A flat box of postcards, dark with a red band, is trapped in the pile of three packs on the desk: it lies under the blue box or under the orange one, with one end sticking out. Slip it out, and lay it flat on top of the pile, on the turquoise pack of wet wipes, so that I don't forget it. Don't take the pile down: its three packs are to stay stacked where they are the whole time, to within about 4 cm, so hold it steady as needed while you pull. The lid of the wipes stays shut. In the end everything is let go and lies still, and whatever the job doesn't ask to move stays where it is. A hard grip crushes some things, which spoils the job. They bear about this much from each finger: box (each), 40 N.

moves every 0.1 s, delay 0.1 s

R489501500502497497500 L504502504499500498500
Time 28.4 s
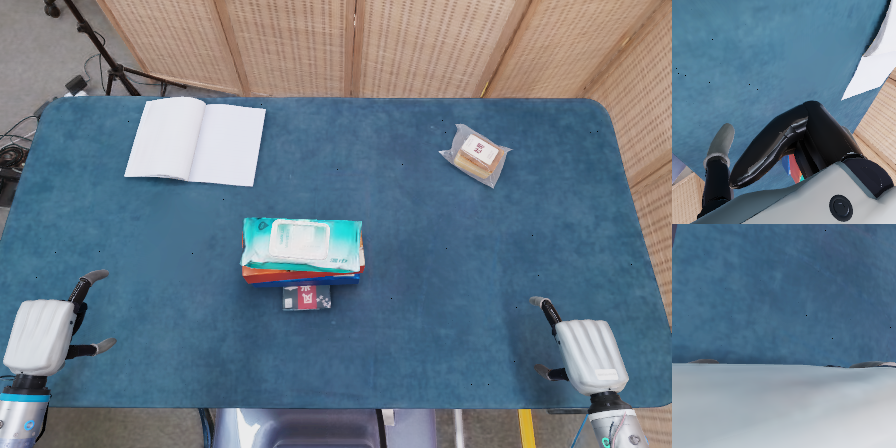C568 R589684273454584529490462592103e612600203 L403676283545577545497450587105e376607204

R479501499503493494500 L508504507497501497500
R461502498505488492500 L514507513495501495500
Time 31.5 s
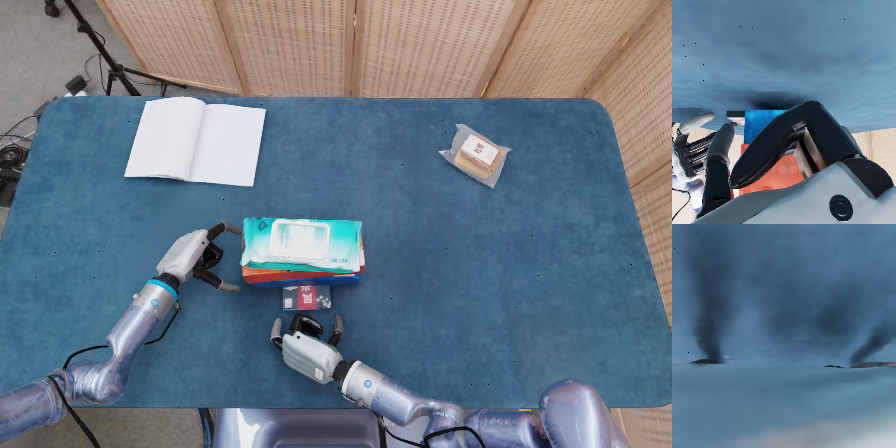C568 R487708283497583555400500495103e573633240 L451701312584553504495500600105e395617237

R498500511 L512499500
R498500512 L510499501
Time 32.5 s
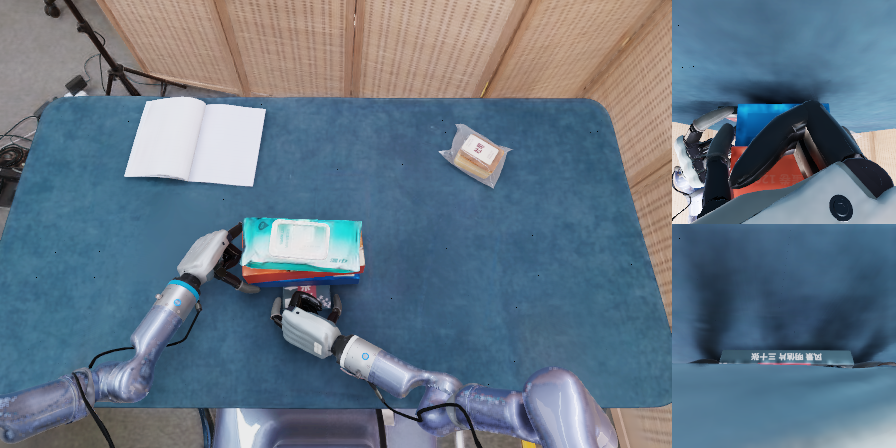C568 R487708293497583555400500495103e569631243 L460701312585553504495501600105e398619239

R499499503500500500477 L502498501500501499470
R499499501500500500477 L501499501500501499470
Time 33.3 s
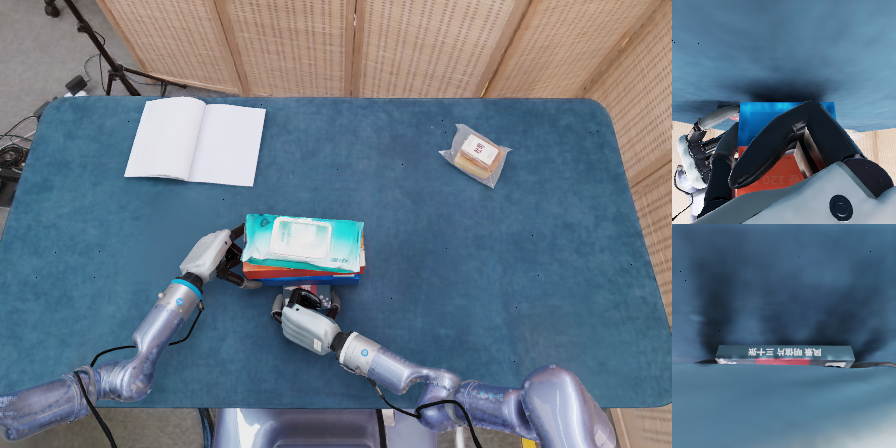C568 R487708294497583556400500495095e568631244 L461701312585552503496501600090e398619239

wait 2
R500500496
R500500492
R500500489
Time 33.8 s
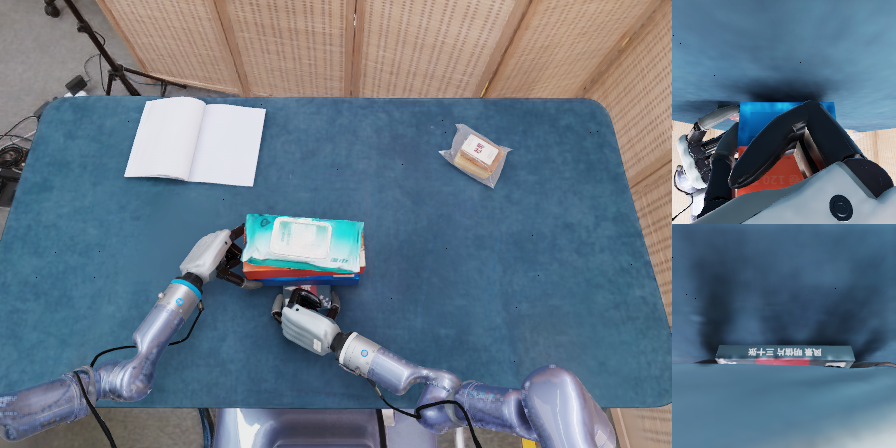C568 R487708294498583556400500496095e568631244 L461701312585553503496501600090e398619239

R500500489
R500500490
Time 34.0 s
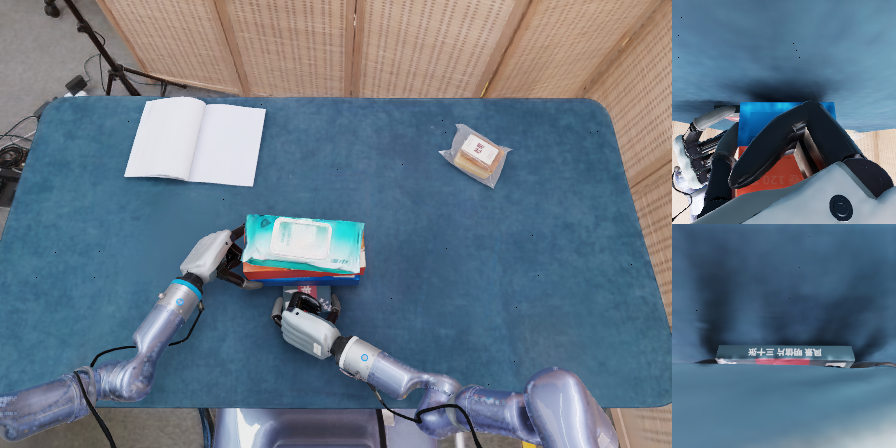C568 R487708292498583556400500496095e569632243 L461701312585553503496501600090e398619239

R500500490
R500500490
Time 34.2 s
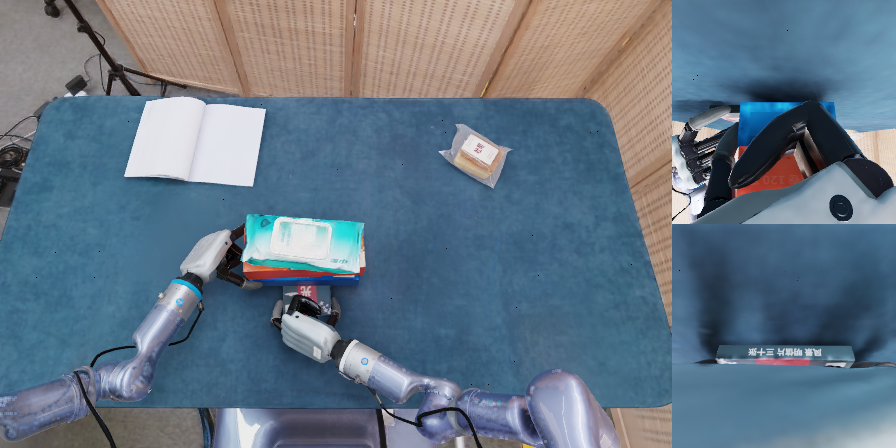C568 R487708291498583556400500496095e570632242 L461701312585553503496501600090e398619239

R500500491
R500500493
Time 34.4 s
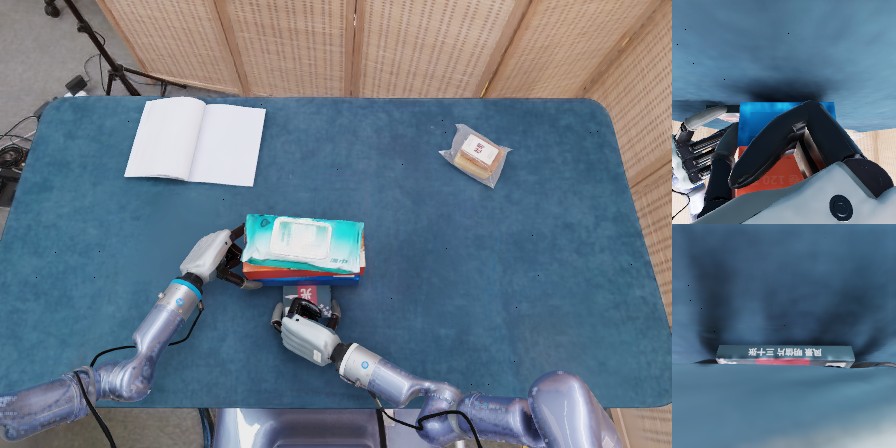C568 R487708290498583556400500496095e570632242 L461701312585553503496501600090e398619239

R500500495
R499500496
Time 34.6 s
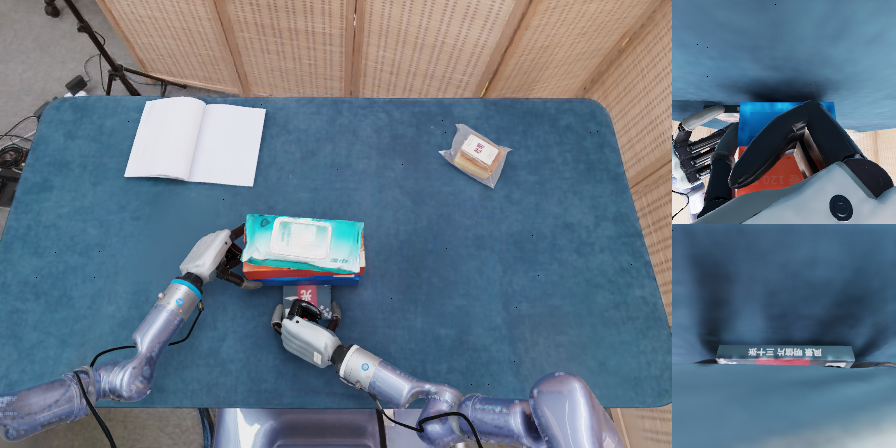C568 R487708289498583556400500496095e571632242 L461701312585553503496501600090e398619239

R499500497
R500500497
R500500497
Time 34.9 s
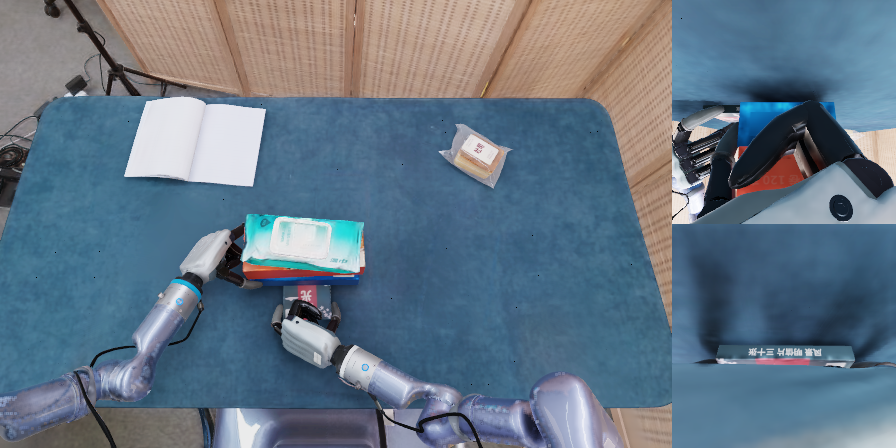C568 R487708289498583556400500496095e571632242 L461701312585553503496501600090e398619239

hold
hold
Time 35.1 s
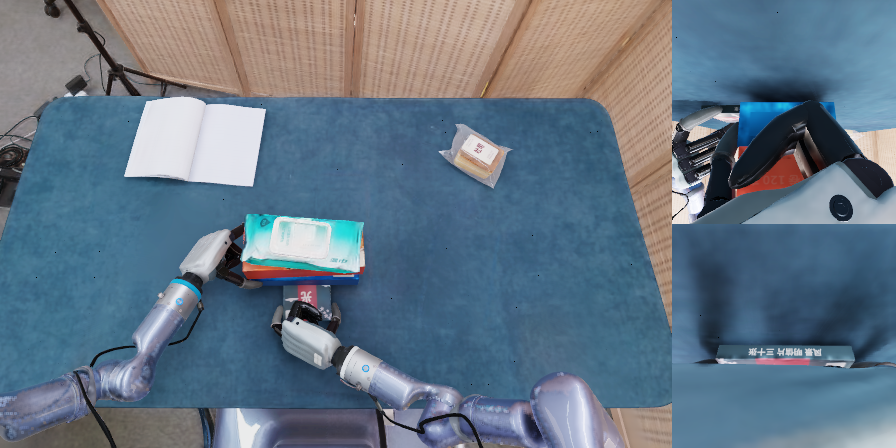C568 R487708288498583556400500496095e571632242 L461701312585553503496501600090e398619239

hold
R500500493
R500500487
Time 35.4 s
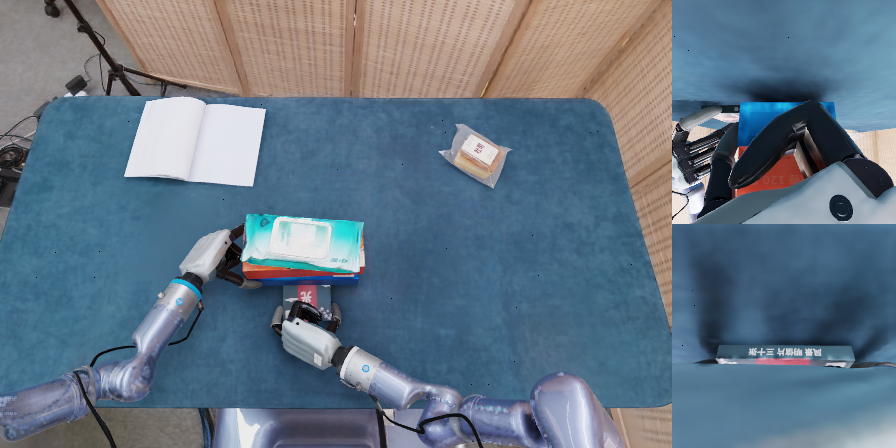C568 R487708288498583556400500495095e571632241 L461701312585553503496501600090e398619239

R500501478
R501501472
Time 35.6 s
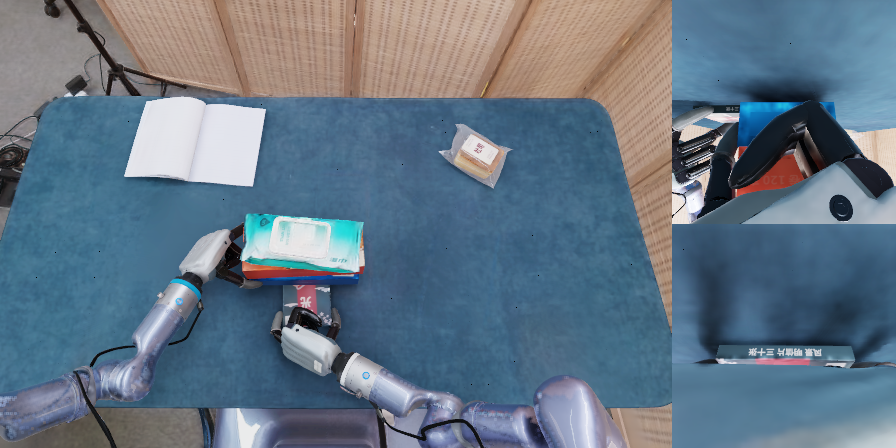C568 R487707285497583556400500495095e572633240 L461701312585553503496501600090e398619239

R501501464
R502502463
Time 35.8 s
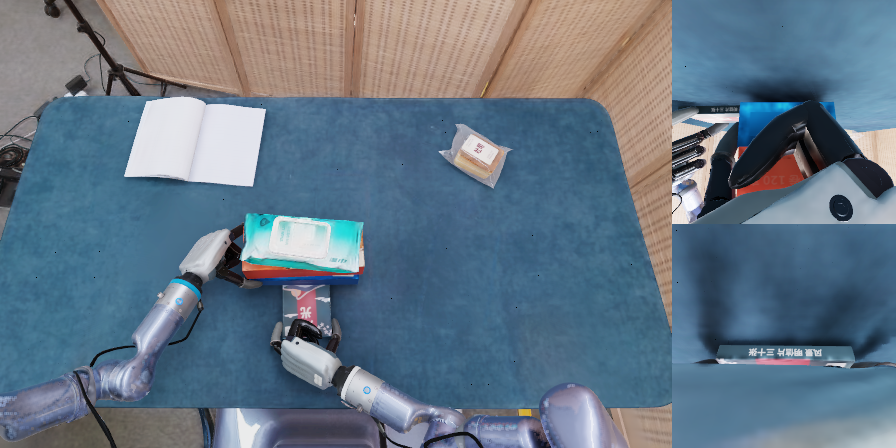C568 R487707279497582557400500495095e574635237 L461701312585553503496500600090e398619239

R501503476
R501503476
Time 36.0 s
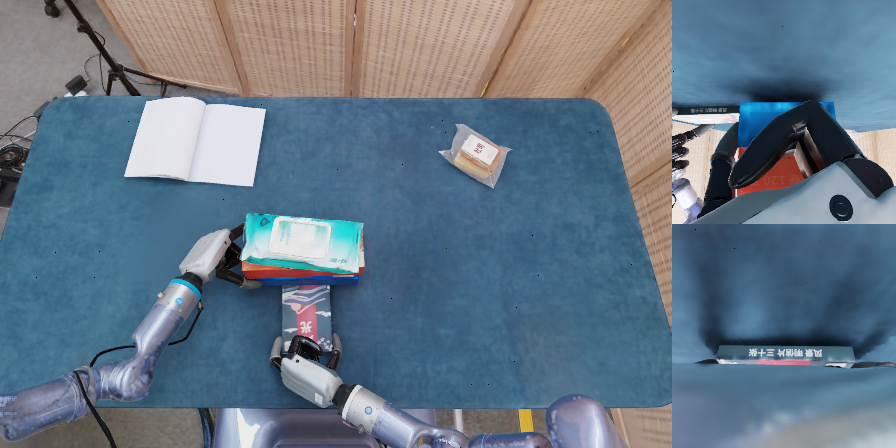C568 R488707272497582557400500495095e576636234 L461701312585553503496501600090e398619239

R502502469
R501504475
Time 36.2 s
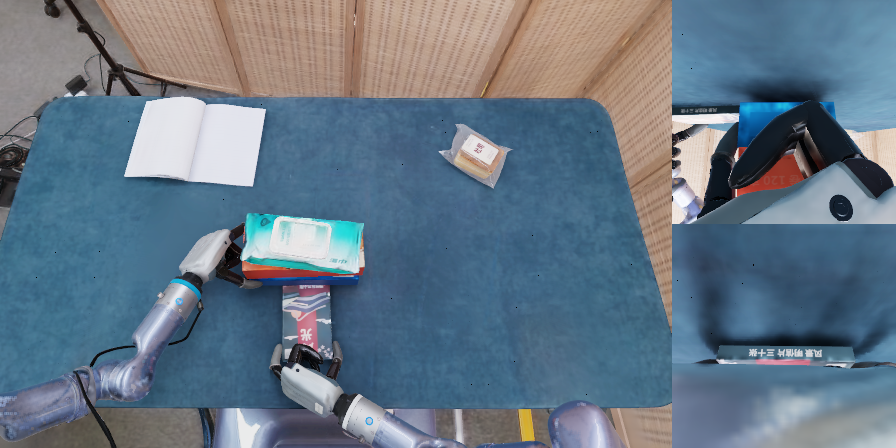C568 R488707267497582557400500495095e577638232 L461701312585553503496500600090e398619239

R502497486499498500490 L501503499
R503489489500497500490 L501506499
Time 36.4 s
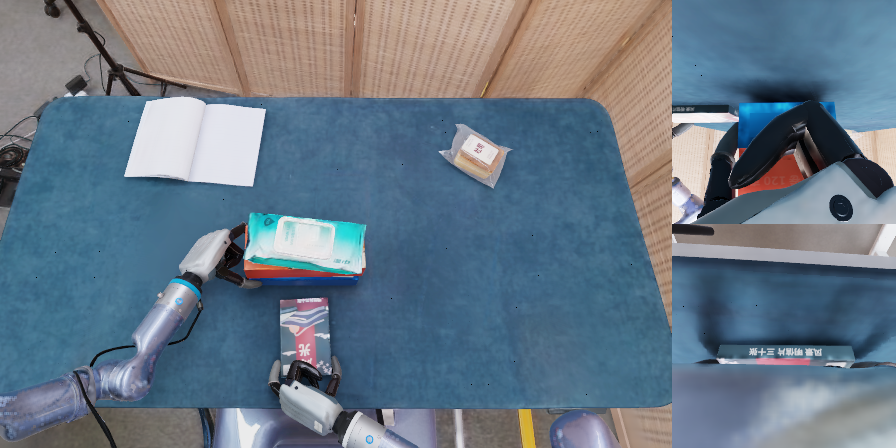C568 R487707262496583555400499494095e579639230 L461701312585553503496500600090e398620239

R504477491501495500490 L501508499500500500505
R504469497500495499490 L501508498
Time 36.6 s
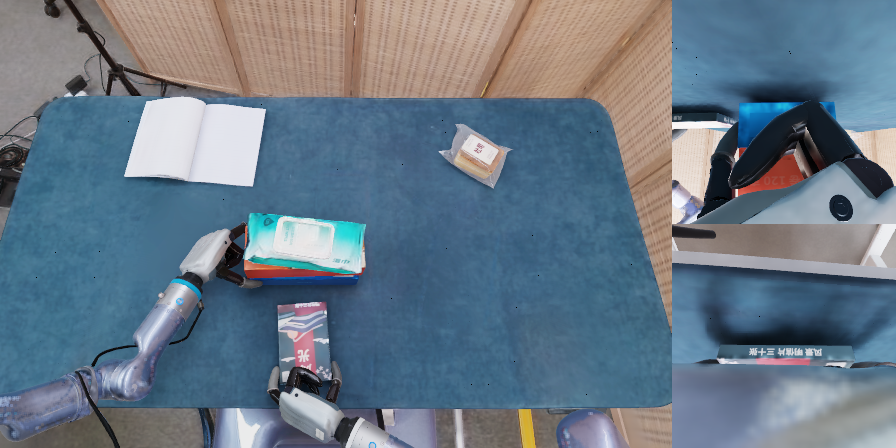C568 R487704259494583555400499491095e581636231 L461702313585553504495500600090e399620239

R503472502501496499490 L501507498
R502472505500497499490 L501504498499500500517
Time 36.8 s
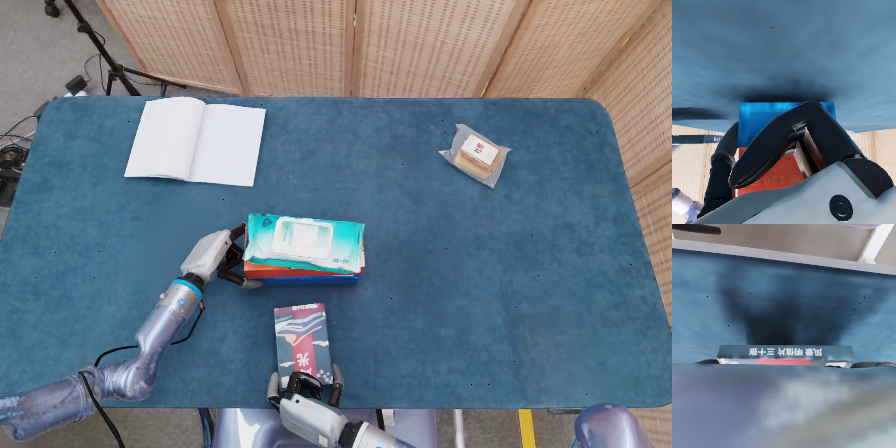C568 R488697258492583555401499487095e584632233 L461703313585552504495500600090e399621239

R502469505500496499490 L501503497499500500517
R502463506501495500490 L501502497499501500510
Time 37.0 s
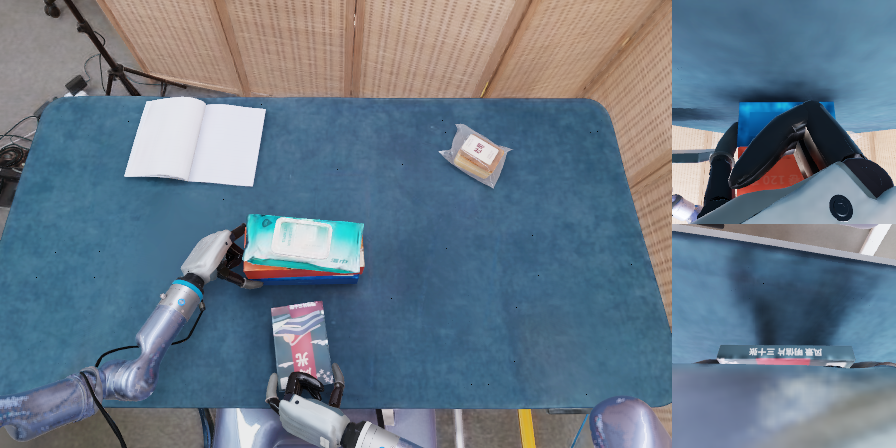C568 R488691258490584554401499484095e586628235 L460703313585552505495500600093e400622239

R502478505501497499490 L501502497
R502478506501497499490 L501503497
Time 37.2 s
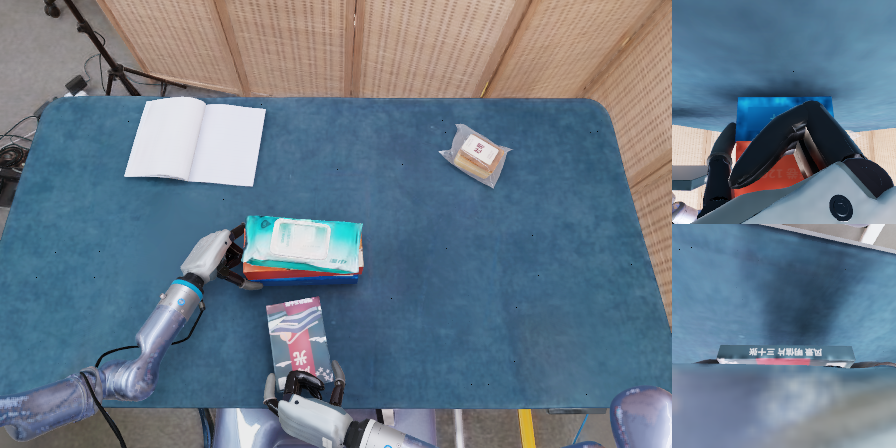C568 R488685258488583554402498481095e588622238 L461703313585552505495500600096e400622239

R502471506501496499490 L501504497
R501462509502495500490 L501503497
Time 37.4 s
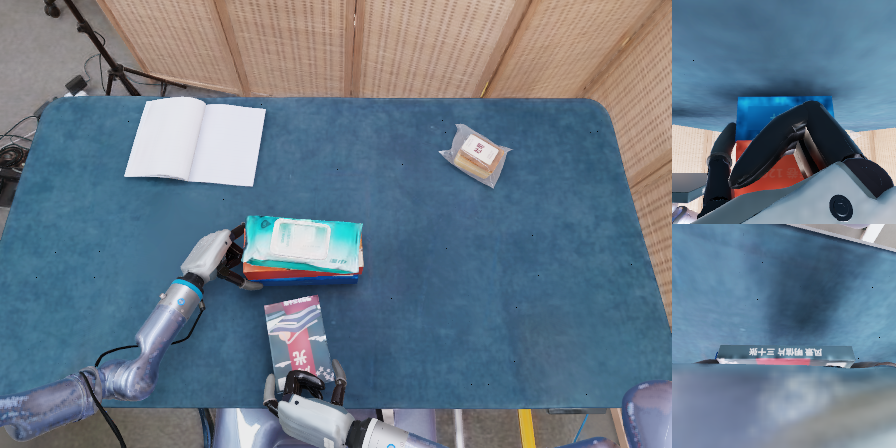C568 R488680258487584553402499478095e589617239 L461703313585552504495500600096e400622239

R501477507501497499490 L500502497
R501478508501497499490 L489501497499500504500
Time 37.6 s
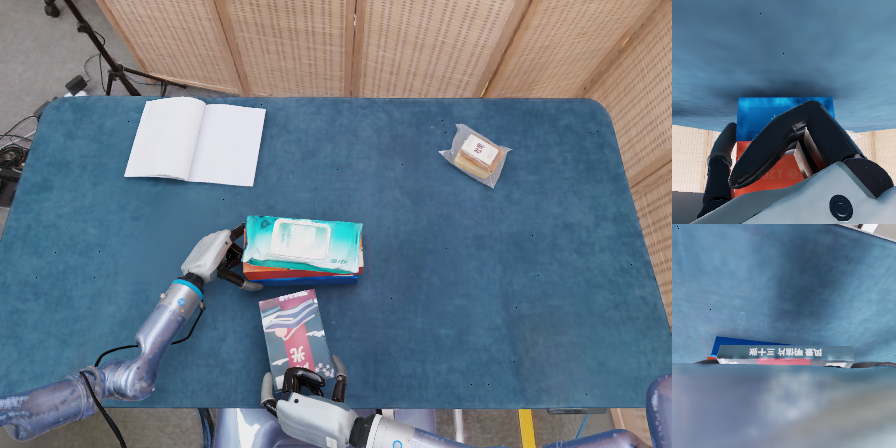C568 R488673259485583553403499475095e590610242 L461703313585552504495500600096e399621239

R501473507500496499490 L478499497499500508500
R500478508503497500490 L469493499499499510500
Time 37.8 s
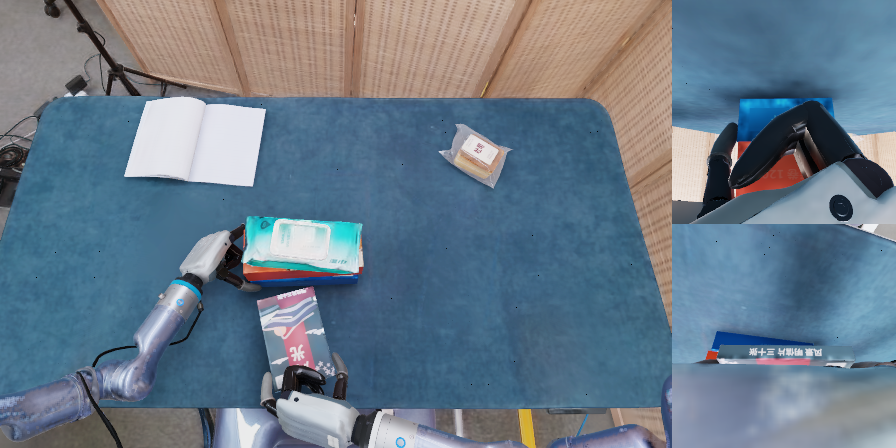C568 R488669259484584552404499473095e591605243 L459703312583555503496500600097e398620239

R500492505 L468488501500499510500
R501501503 L473485502500499508500
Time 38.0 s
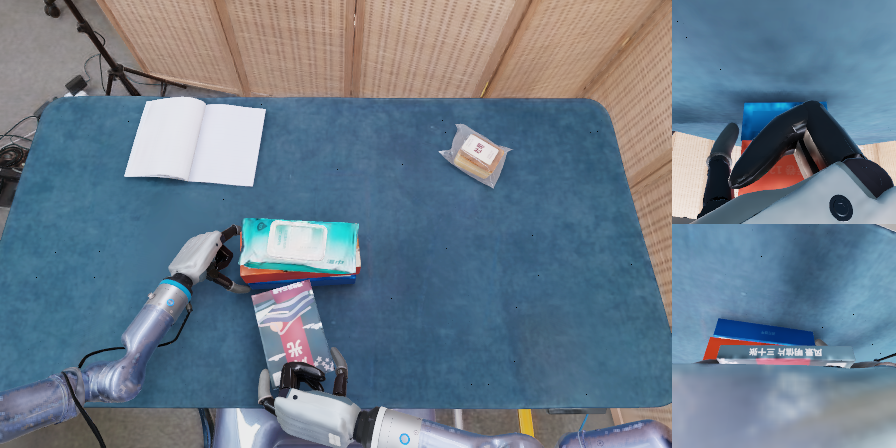C568 R488665260483583553404499471095e591601243 L453702311579561502496501600097e396615239

R501501504 L480487501500499506500
R501501504 L488492502501499503500
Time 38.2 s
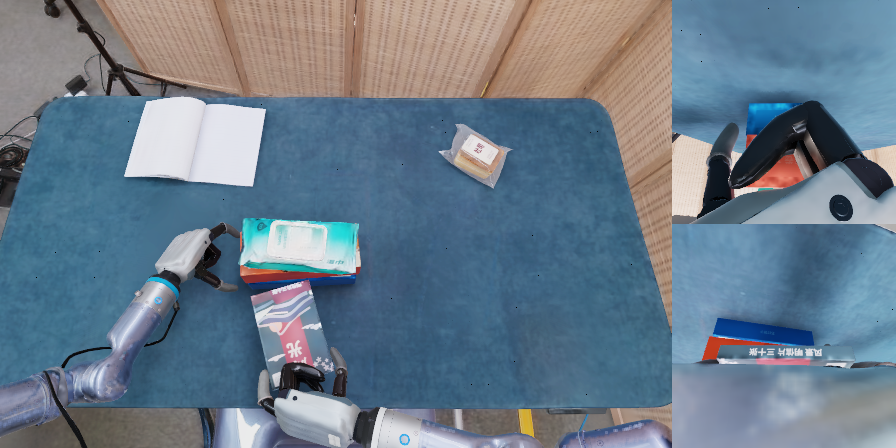C568 R488665260483583553404499471095e591601243 L448699311575566502496501600097e394611239

R501501504 L493492501501499503500
R501500503 L495490500500500503500
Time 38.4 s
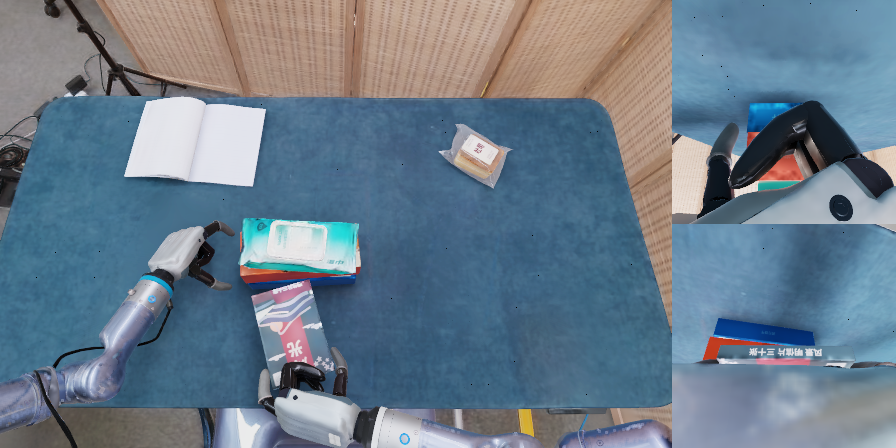C568 R488665260483583553404499471095e591601243 L446698311574567503496501600097e393608240

L495488502500500503500
L495490502500500503500
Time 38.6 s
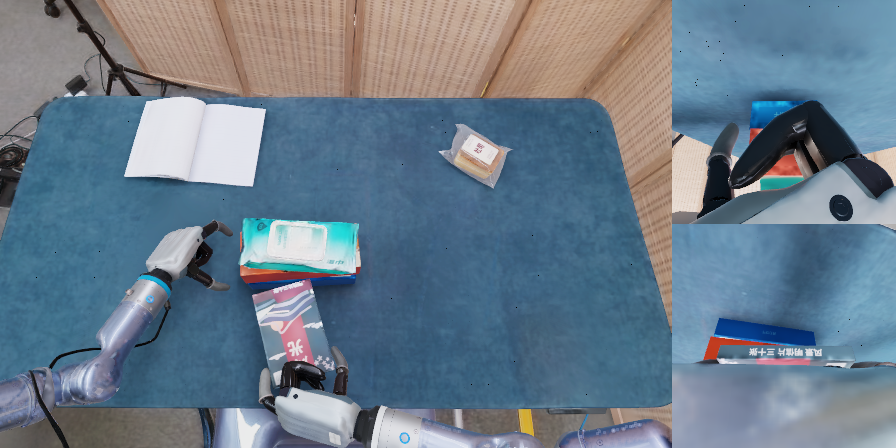C568 R488665261483583553404499471095e591601243 L445696311572569503496501600097e393606240

L497492501500499502500
L496492502501499502500
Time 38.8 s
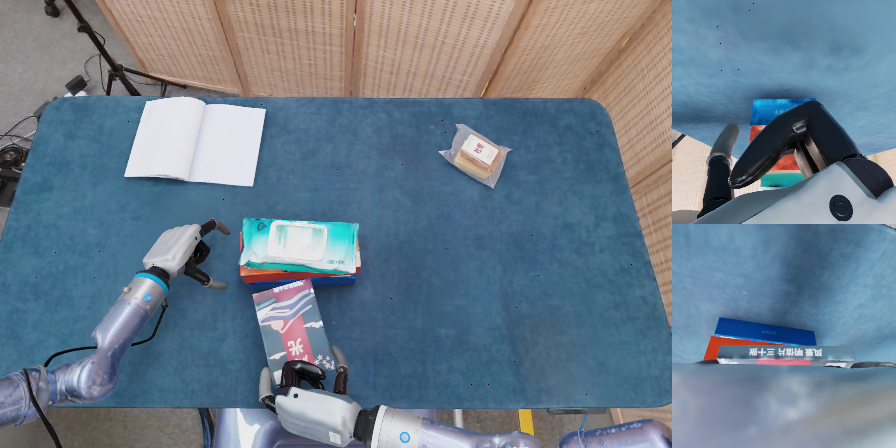C568 R488665261483583553404499471095e591601243 L445695311571570502496501600097e393604241

L496492501501499502500
L496492501501500502500
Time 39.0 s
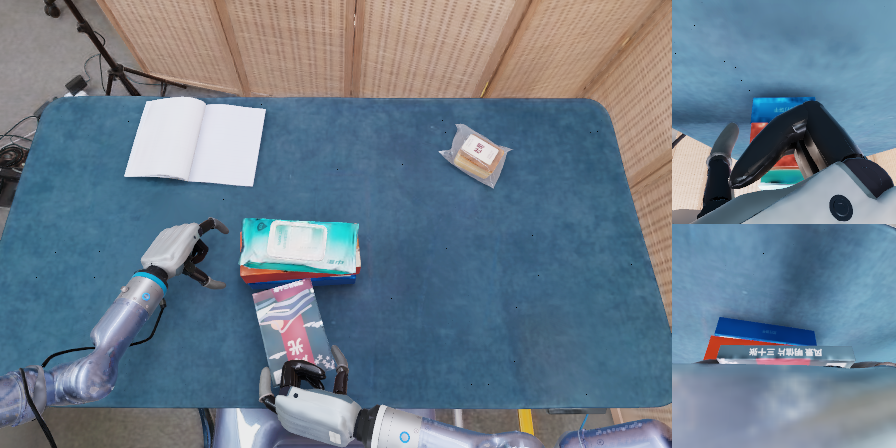C568 R488665261483583553404499471095e591601243 L444693311570571503496501600097e393602241

L497495502
L498497502
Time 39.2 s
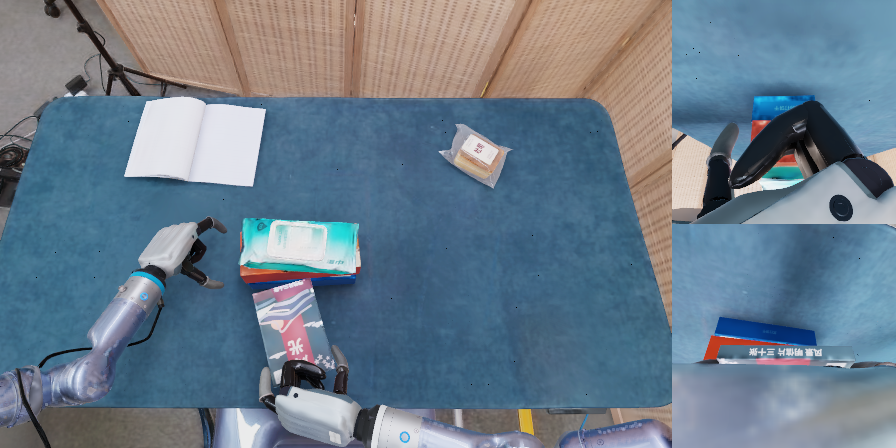C568 R488665261483583553404499471095e591601243 L444692311569572503496500600097e392601241

hold
hold
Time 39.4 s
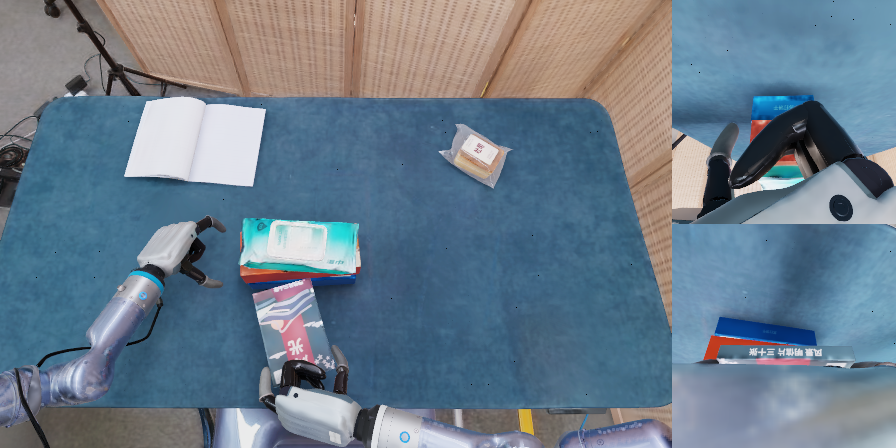C568 R488665261483583553404499471095e591601244 L443692311569572503496500600097e392601241

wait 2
R498500513500503500490
R497500526500506500490
R496500534500507500490
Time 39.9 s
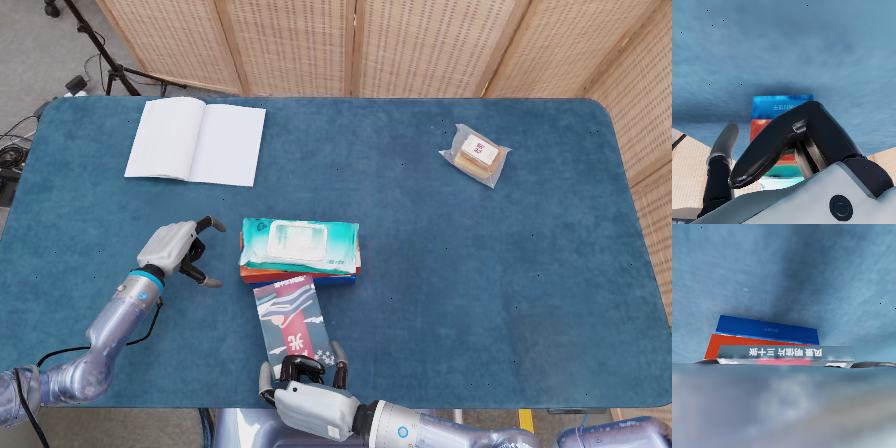C568 R488665265485583554404500474095e590601244 L443692311569572503496500600097e392601241

R495500535499507500490
R495500536499508500490
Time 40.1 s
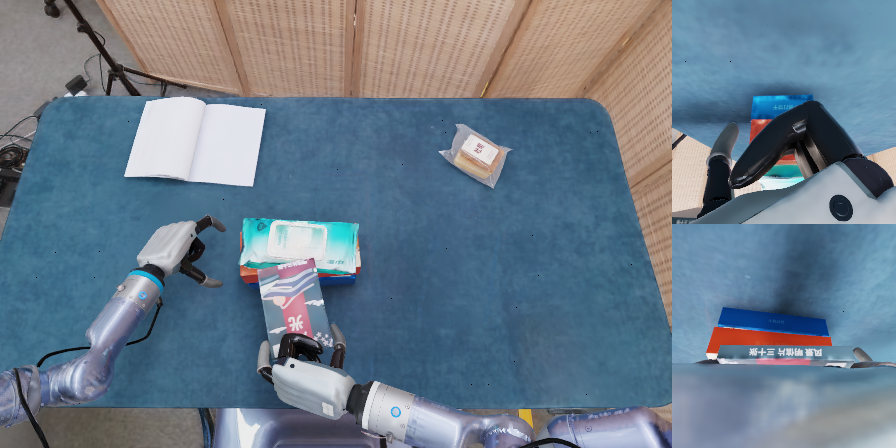C568 R487665272488583555402500479095e588600246 L443692311569572503496500600097e392601241

R496500520500505501490
R497501520500505501490
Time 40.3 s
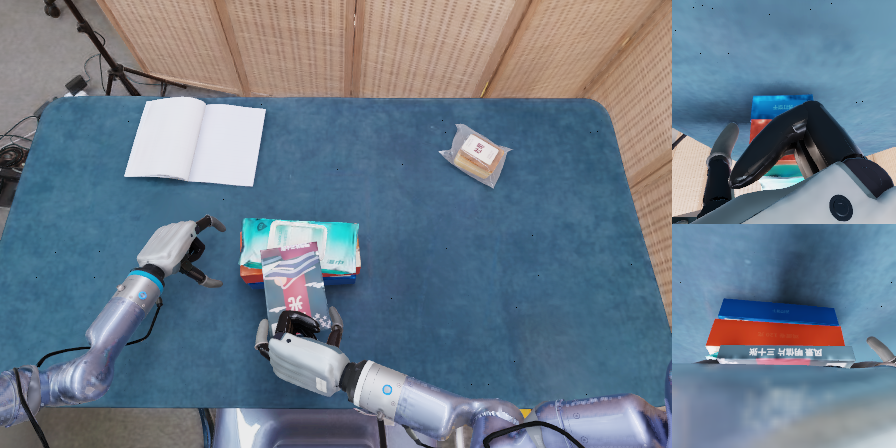C568 R487665278491583555401500484095e586600248 L443692311569572503496500600097e392601241

R496504528499506500490
R496503535500508500490
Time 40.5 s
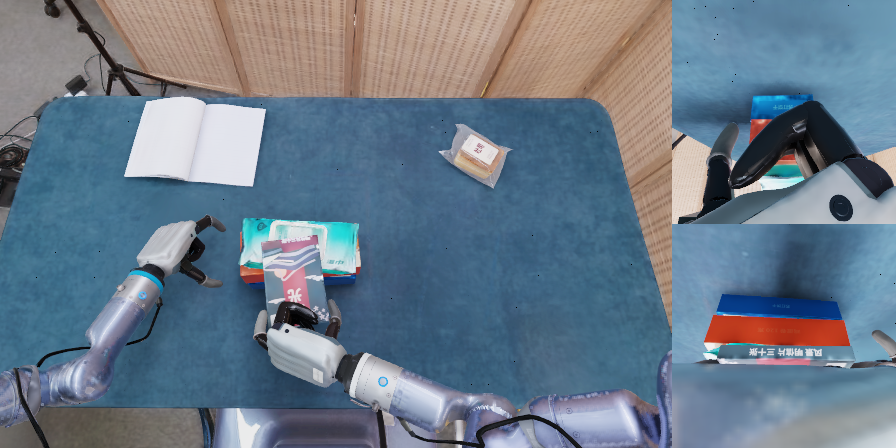C568 R486666283492583555401500487095e584600249 L443692311569572503496500600097e392601241

R496502523500505500490
R497503518499504500490
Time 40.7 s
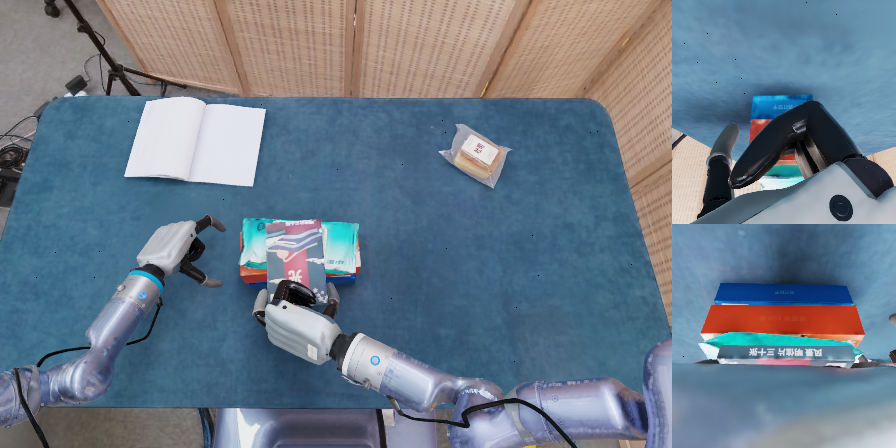C568 R485666289495583556400500492095e581601250 L443692311569572503496500600097e392601241

R498505518499504500490
R498505516500504500490
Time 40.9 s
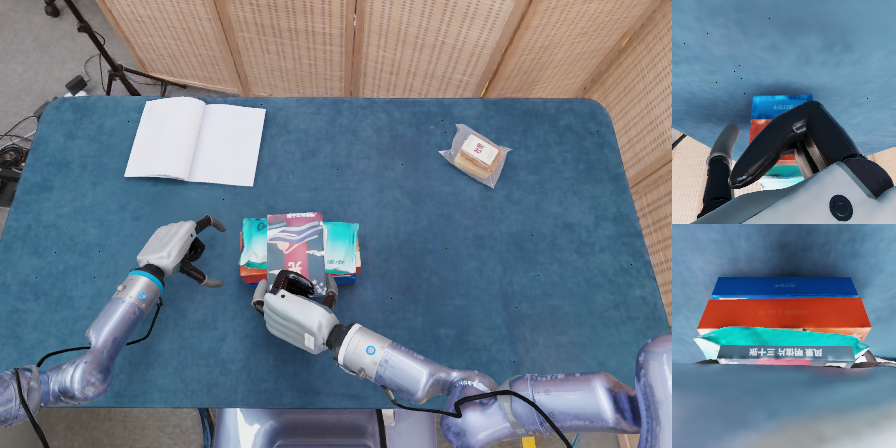C568 R485667293497583556400500495095e580601251 L443692311569572503496500600097e392601241

R498505512500503500490
R498504510499502501490
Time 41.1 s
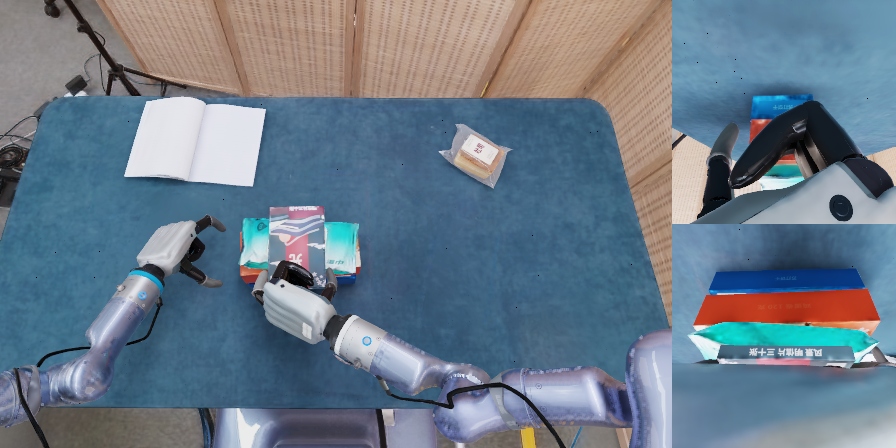C568 R485668296499583556400500497095e578602252 L443692311569572503496500600097e392601241

R499502507
R499504503
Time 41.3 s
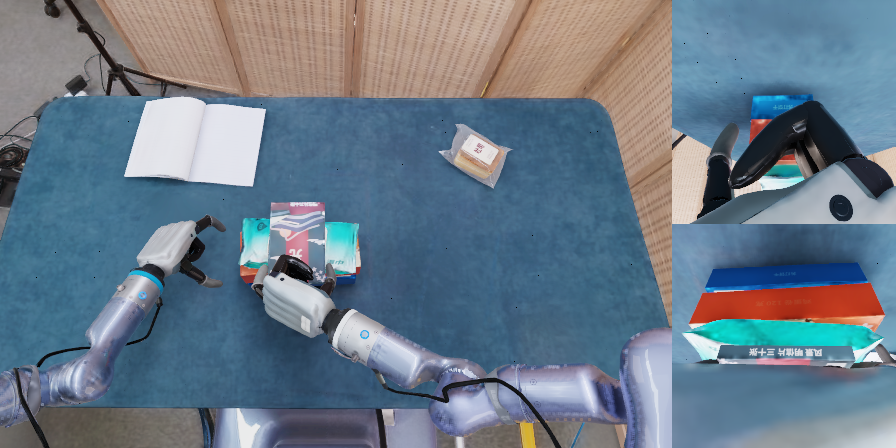C568 R485668298499583556400499499095e578602252 L443692311569572503496500600097e392601241

R499506502
R500507503
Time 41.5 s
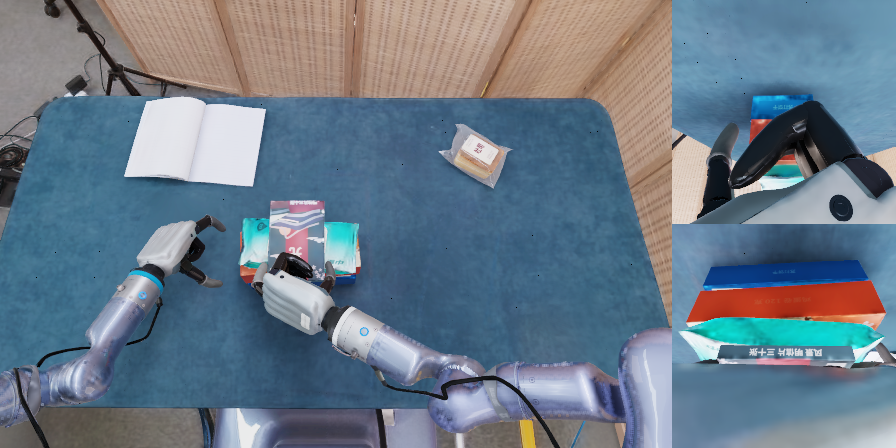C568 R484669299499583556400499499095e577603252 L443692311569572503496500600097e392601241

R501508503
R500508503
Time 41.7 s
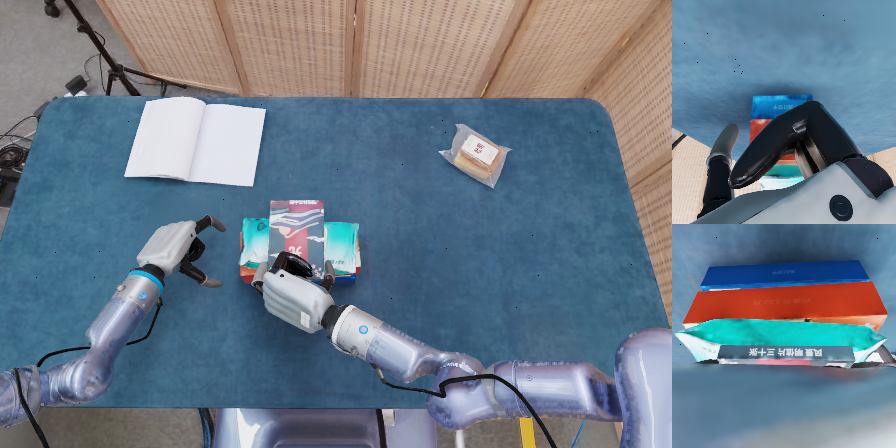C568 R484670300498583556400499498095e577603252 L443692311569572503496500600097e392601241

R500505501
R500503500
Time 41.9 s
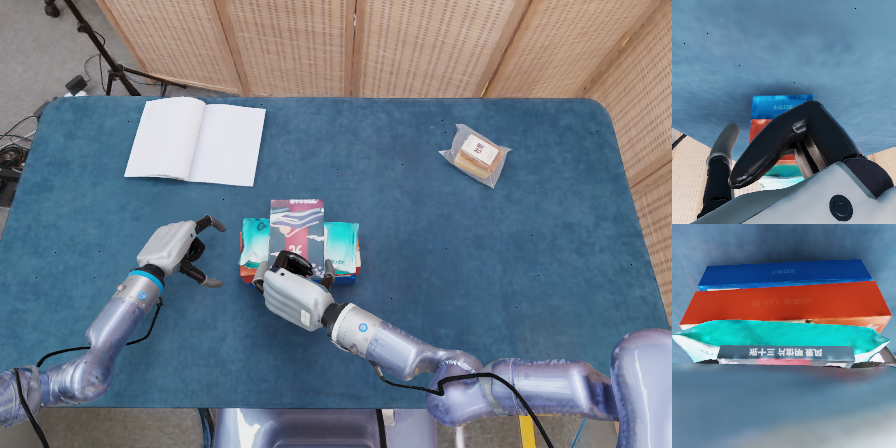C568 R484671301498583556400499498095e577604252 L443692311569572503496500600097e392601241

R501502499
R501502499
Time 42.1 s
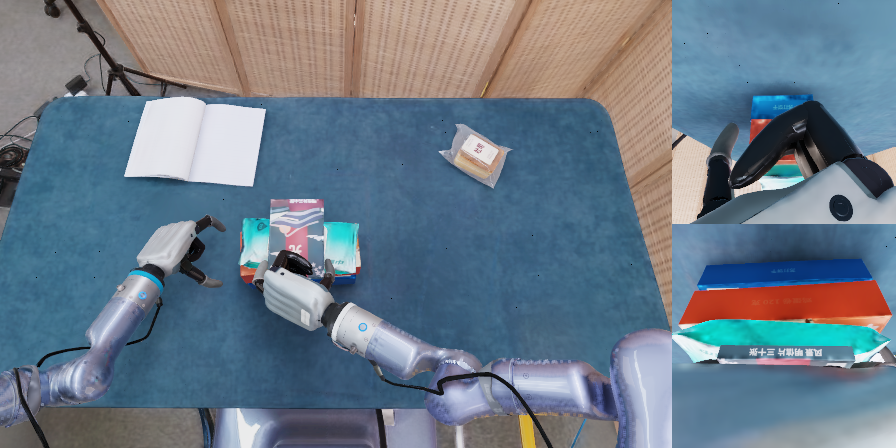C568 R484671301498583556400499498095e577605252 L443692311569572503496500600097e392601241

R501502499
R501502499
R501502499
R500502499
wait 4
R500501499500501500514
R500501499500501500513
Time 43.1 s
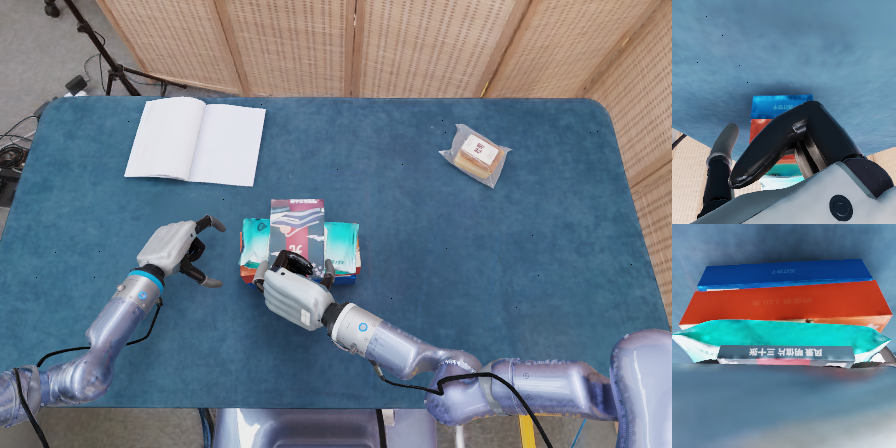C568 R484671301499583556400499499095e577605252 L443692311569572503496500600097e392601241

R500500499500500500508
hold
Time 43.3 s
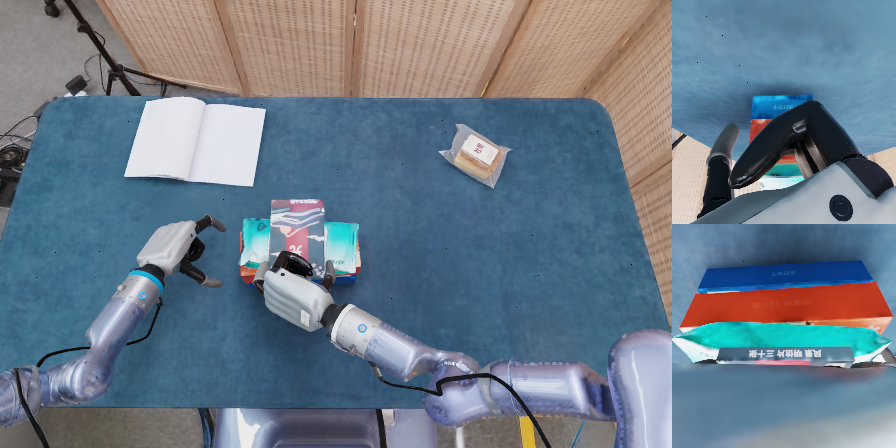C568 R484671300499583555400499499096e577605252 L443692311569572503496500600097e392601241

hold
hold
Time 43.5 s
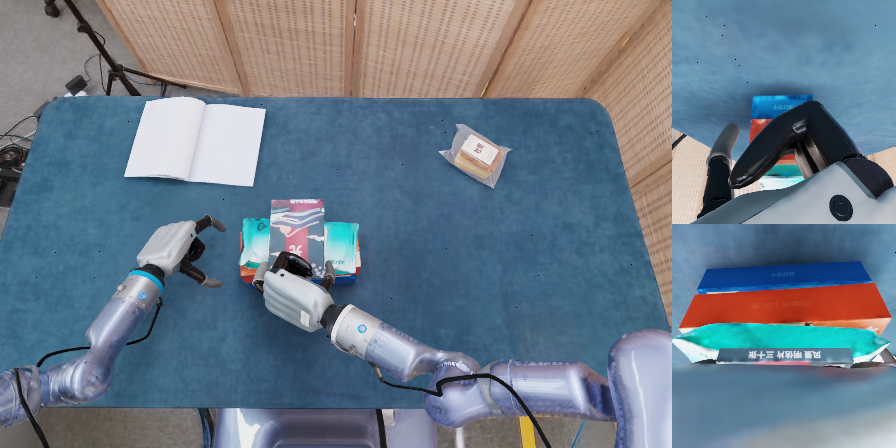C568 R484671300499583555400499499096e577605252 L443692311569572503496500600097e392601241

R501495497
R500490493
